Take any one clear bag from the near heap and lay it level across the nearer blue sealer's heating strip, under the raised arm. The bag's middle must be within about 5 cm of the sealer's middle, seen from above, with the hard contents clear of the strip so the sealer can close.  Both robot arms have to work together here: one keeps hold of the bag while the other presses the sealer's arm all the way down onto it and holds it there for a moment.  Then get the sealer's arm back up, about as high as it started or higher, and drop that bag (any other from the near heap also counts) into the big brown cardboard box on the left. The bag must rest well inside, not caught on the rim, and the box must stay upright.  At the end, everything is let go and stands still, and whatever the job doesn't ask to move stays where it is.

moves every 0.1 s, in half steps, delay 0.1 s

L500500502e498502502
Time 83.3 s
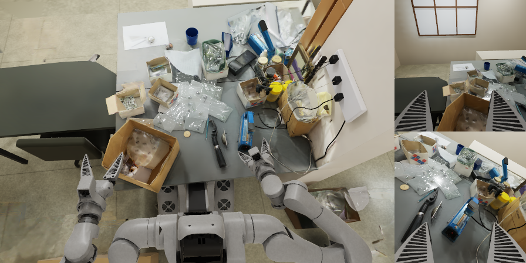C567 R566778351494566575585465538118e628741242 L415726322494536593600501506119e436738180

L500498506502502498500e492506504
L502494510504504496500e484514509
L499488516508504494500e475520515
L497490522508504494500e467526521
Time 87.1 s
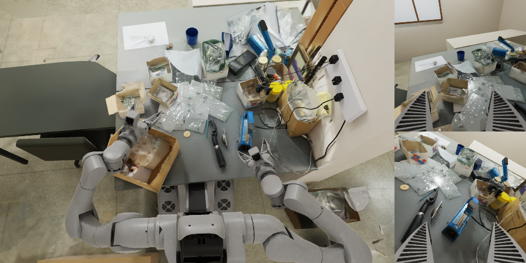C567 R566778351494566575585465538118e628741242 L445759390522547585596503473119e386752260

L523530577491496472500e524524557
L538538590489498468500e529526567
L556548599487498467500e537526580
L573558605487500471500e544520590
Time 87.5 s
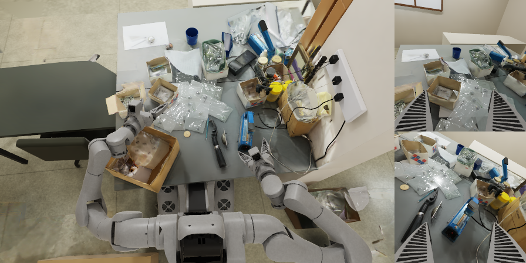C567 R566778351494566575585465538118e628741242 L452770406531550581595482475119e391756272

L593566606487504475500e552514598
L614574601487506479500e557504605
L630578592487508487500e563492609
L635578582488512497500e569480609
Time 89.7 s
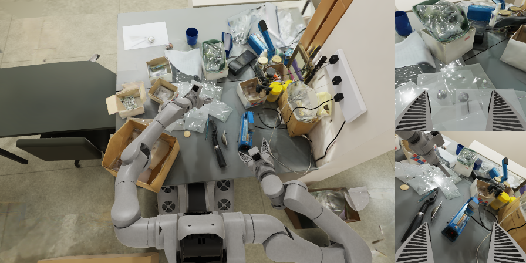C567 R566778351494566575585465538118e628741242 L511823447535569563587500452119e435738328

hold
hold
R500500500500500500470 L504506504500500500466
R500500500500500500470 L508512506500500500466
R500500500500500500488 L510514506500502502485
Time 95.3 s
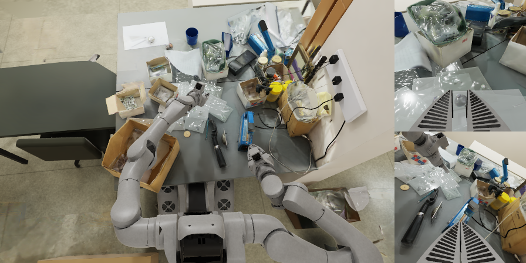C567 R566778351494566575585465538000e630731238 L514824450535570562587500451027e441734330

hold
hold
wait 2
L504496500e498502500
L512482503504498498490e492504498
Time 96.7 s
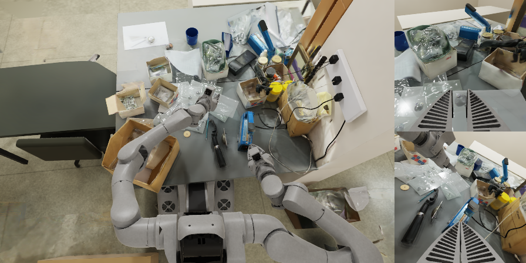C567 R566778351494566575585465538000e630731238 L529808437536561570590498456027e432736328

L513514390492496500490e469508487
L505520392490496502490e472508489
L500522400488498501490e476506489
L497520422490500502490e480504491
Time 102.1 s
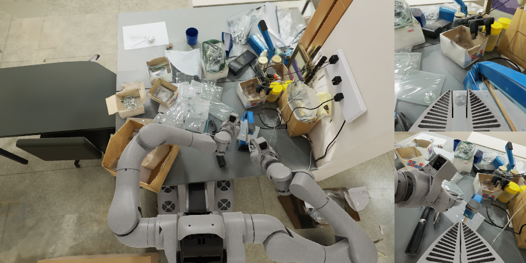C567 R568783359487571569592483535000e630735243 L556817403534568565591494459027e461707334

R513472605492514546500e495526564
R512460595496512542500e497516560
R512456581499510532500e498508548
R508468550499506520500e499504534
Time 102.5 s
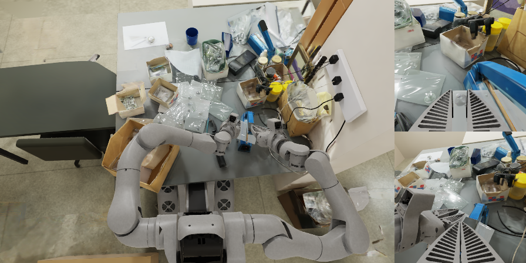C567 R570781378469570565595520525000e629741255 L556817403534568565591494459027e461707334

R503476526502502508500e499502516
R498490506
R496498498
R496500498
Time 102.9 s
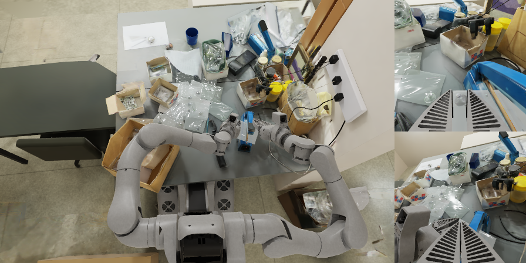C567 R571777383466567566594525523000e629742259 L556817403534568565591494459027e461707334

R496500498
R496500498
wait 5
R500514500e498502492
R502552494500502500500e497504472
R507596484498506500500e496504446
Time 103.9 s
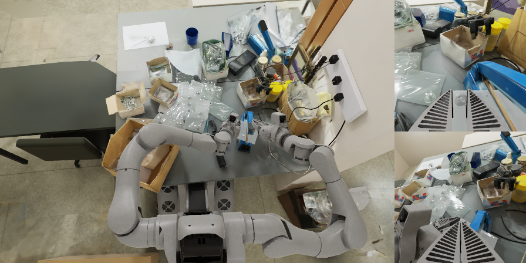C567 R570779383465567566594525524000e629742257 L556817403534568565591494459027e461707334

R500622464e495500430
R492620450498500500500e495494424
R486600443500496500500e495488432
R488564453e498488452
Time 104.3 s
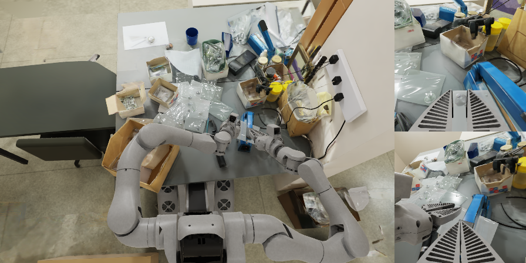C567 R570799378466567567594525523000e628742246 L556817403534568565591494459027e461707334

R493532472e499492478
R499514488
R500508494
R500508494
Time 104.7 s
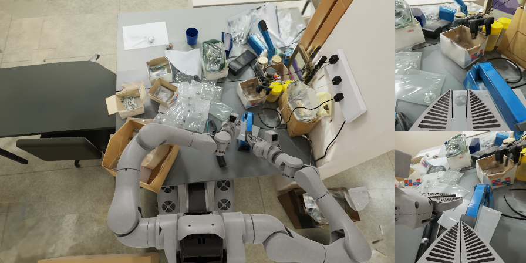C567 R569805374465566566594526523000e628741241 L556817403534568565591494459027e461707334

R500508494
R500508494
R500506494
R500506496
R500506496
R500506496
R500506496
R500506496
R500506496
R500506496
R500506496
R500506496
R500506496
R500506496
R500506496
R500506496
R500506496
R500506496
R500506496
R500506496
R500506496
R500506496
R506490502e504494508
R519450521496502498500e511484528
R528400537e516474551
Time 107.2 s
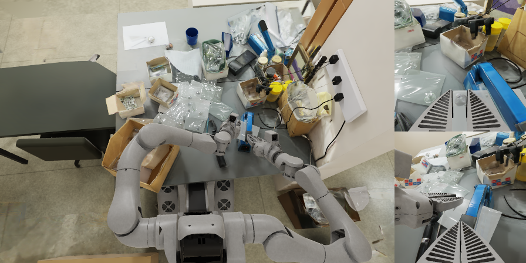C567 R569803374465567565594526523000e628739242 L556817403534568565591494459027e461707334

R522364541e518466557
R507364528504498498500e514464551
R497404516e508474534
R498460508e503488516
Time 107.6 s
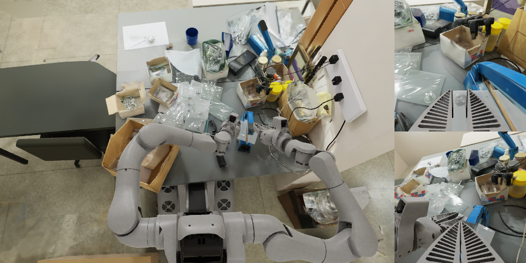C567 R572779379466568565594526523000e631734251 L556817403534568565591494459027e461707334

R500486506
R502492506
R502492506
R502492504
R502492504
R502492504
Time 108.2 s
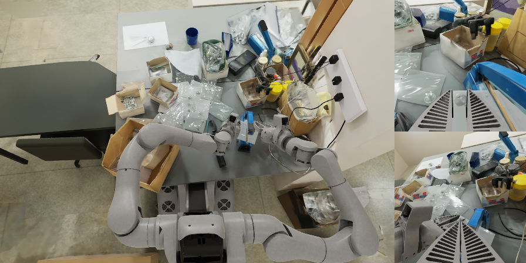C567 R572776380466568565594525523000e632732253 L556817403534568565591494459027e461707334

R502494504
R502496502
hold
hold
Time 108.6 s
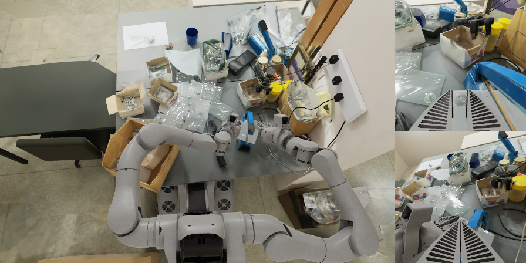C567 R572775380466567566594525523000e632732253 L556817403534568565591494459027e460706335

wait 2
L482494503e484494503
L440482505500500502490e444478508
L396460507e400460508
L374444504e374450500
L384440501e378454489
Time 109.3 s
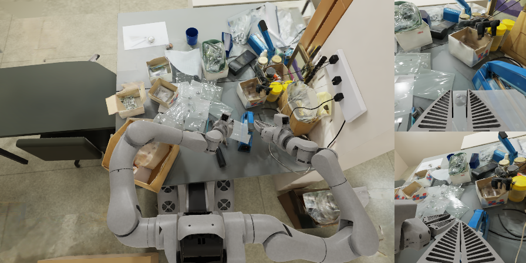C567 R572775380466567566594525523000e632732253 L543812402535568564590494458027e449702335

L420454498e415468486
L464476502e460484492
L490492504
L498496502
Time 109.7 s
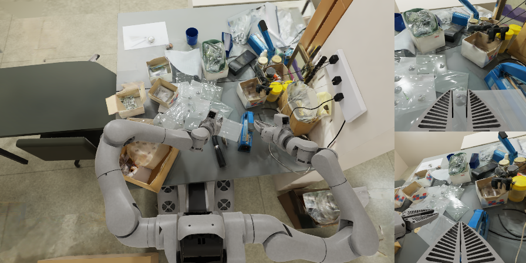C567 R572775380466567566594525523000e632732253 L530805401534569565591494459027e434696334

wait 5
L498496504502502498490e494500498
L493486514504506500490e488490495
L485476525508510502490e482478493
L474462539512514505490e476466489
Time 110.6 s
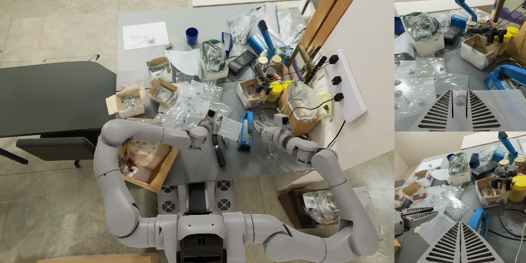C567 R572775380466567566594525523000e632732253 L530802403536567565589495456027e432694333

L462450546514516507490e469454483
L452438552518520509490e461444476
L442430551518524511490e455436468
L428424545515524513490e448430460
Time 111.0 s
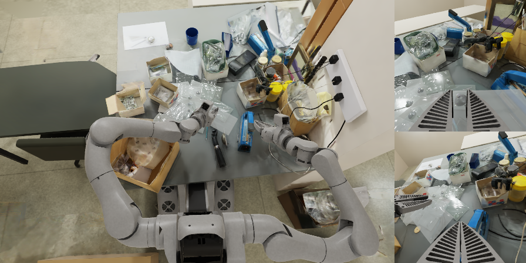C567 R572775380466567566594525523000e632732253 L523792412542562566582505443026e426685329

L410422538513524517490e444428450
L395424527511524519490e441428439
L381426517507522520490e439432431
L370428502503520520490e437438421
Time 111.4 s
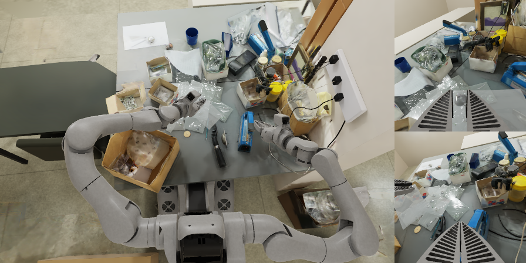C567 R572775380466567566594525523000e632732253 L505779417547562562568519429026e415672319

L358434488499516520490e438446415
L353440476497512520490e440454409
L354446460493508518490e442464405
L358452444487506515490e444476403
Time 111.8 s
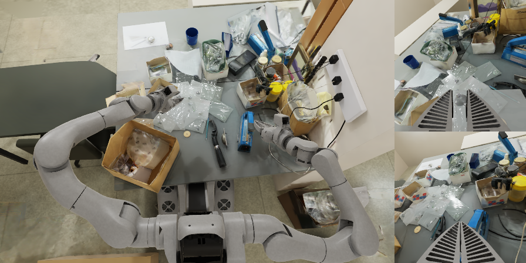C567 R572775380466567566594525523000e632732253 L476769412544571554555527421026e402662302

L369456434485504511490e446488406
L379464427484500507490e450500410
L395468419482500503490e454510414
L414474416482500499490e459516422
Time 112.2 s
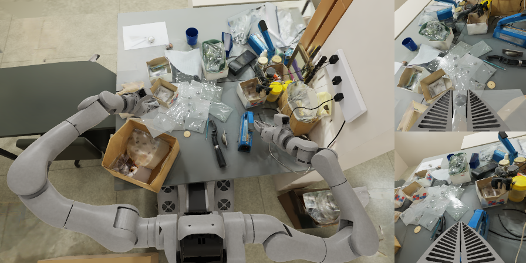C567 R572775380466567566594525523000e632732253 L450763396539581543549521416026e392660285

L429478419482498497490e465522430
L447478426484498495490e469526439
L463484428484498493490e474530449
L477486437486498493490e478530459
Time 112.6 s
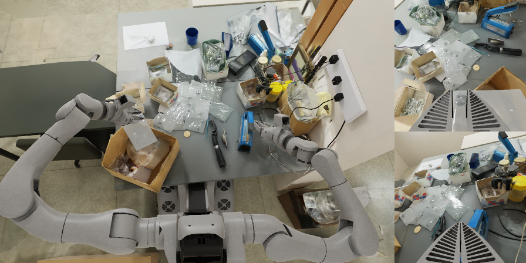C567 R572775380466567566594525523000e632732253 L436761379540586532550509414026e385665272

L486488447488498493490e483526467
L494490456490500494490e487522475
L497494468492500496490e491518484
L501496482e494510492
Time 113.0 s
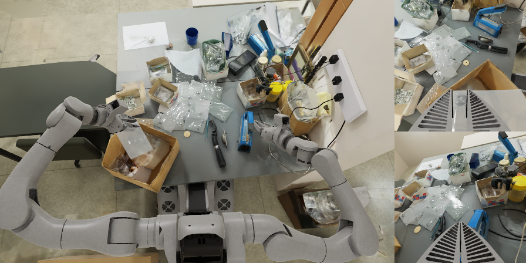C567 R572775380466567566594525523000e632732253 L433759369543587525550500414026e382670266

L500500492e498504496
L500502496
L500502496
L502502496
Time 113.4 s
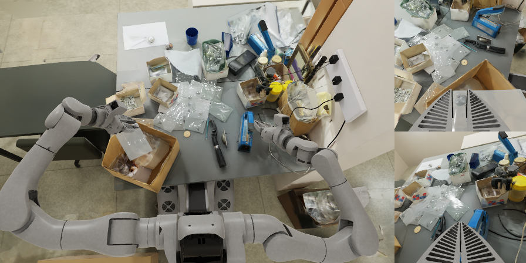C567 R572775380466567566594525523000e632732253 L433759367543587524551499414026e382671265

L500504496
L500504498
hold
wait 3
R500500500500500500540 L500498500500500498540
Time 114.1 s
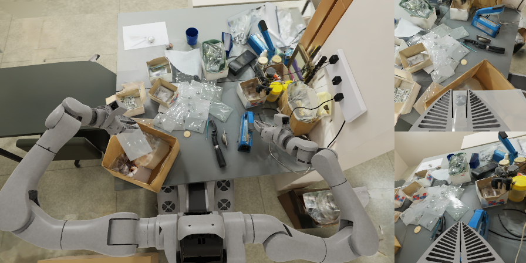C567 R572775380466567566594525523000e632732253 L433759367543587524551498414026e382671265

R500500500500500500540 L500498500500500498540
R500500500500500500540 L500500500500500500540
R500500500500500500538 L500500500500500500525
R500500500500500500528 L500500500500500500516
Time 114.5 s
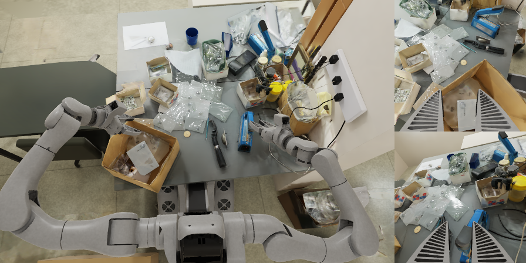C567 R572775380466567566594525523044e632732253 L433759367544587524551498414068e382671265

R500500500500500500512 L500500500500500500507
hold
hold
hold
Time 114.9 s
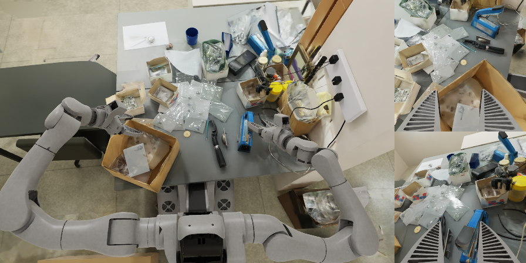C567 R572775380466567566594525523070e632732253 L433759367544587524551498414082e382671265

hold
R500490498 L498488500
R502478494 L496476498
R504474494 L496468498
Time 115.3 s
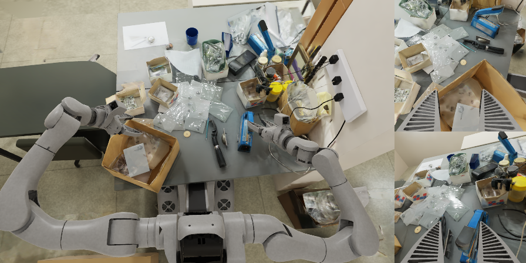C567 R572774380466567566594525523070e632732253 L433758367544587523550498414082e382670265

R504476494 L496468500
R504478494 L496470498
R506476494 L496470496
R506476494 L496466498
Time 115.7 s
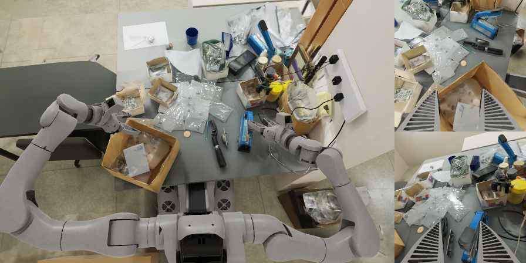C567 R572768379466567566594525523070e632731254 L432752366544587524550498414082e383668263

R506476494 L496466498
R506474494 L496468496
R506476496 L498470496
R504488498 L500480498
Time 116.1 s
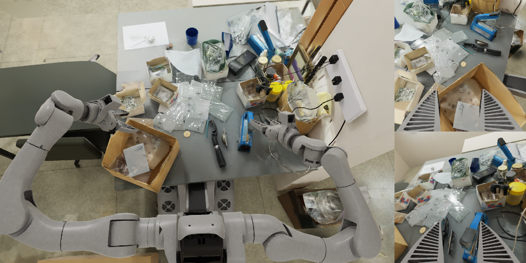C567 R573763377466567566594525523070e632730254 L431746366544587524550498414082e384665263

L500492500
L502496498
L502496498
L502498498
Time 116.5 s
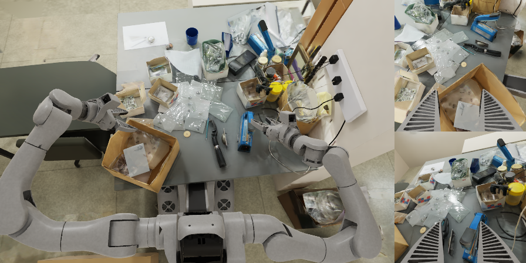C567 R573762377466567566594525523070e632730254 L430745366543587524551498414082e384665262

L502498498
hold
hold
hold
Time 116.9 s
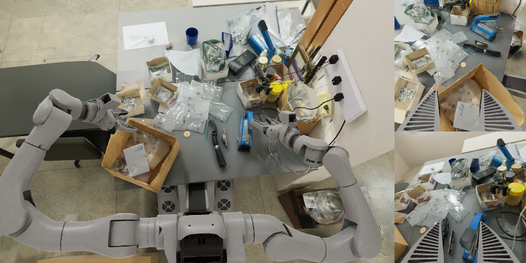C567 R574762377466567566594525523070e632730254 L431745366544587524551498414082e384665262

hold
hold
hold
hold
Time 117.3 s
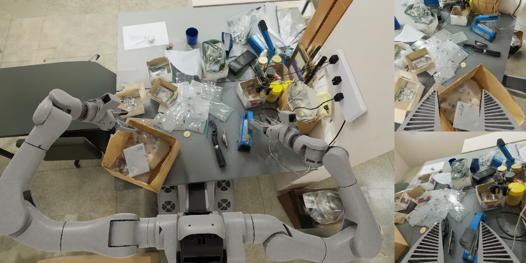C567 R574762377466567566594525523070e632730254 L431745366544587524551498414082e384665262

hold
hold
hold
hold
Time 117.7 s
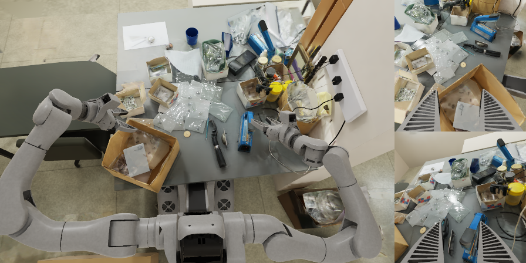C567 R574762377466567566594525523070e632730254 L431745366544587524551498414082e384665262

done
